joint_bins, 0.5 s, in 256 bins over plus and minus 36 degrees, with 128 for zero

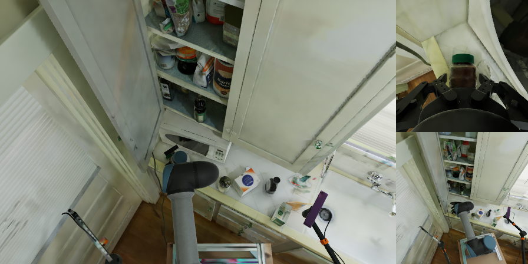R joints -173 -5 76 -179 -80 -27, 691 268 49, 27 21 -94, 59 -81 -1, 85. Camera 50 111 1729, 45 0 -89, 0 -100 0

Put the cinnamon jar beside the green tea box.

128 126 129 128 128 128 121
